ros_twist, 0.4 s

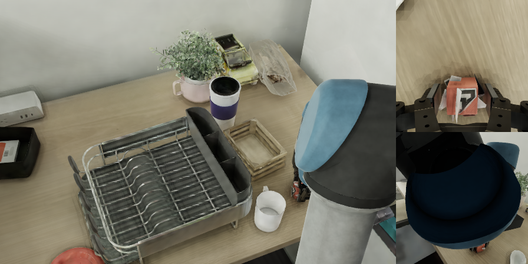R 466 -168 23, 0 -1 -100, -93 36 0, 46. Camera -48 353 972, 63 -28 -73, -40 -92 0

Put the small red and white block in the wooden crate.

twist: {linear: {x: 0.000, y: 0.001, z: -0.001}, angular: {x: 0.00, y: 0.00, z: 0.00}}
gripper: {position: 0.000}
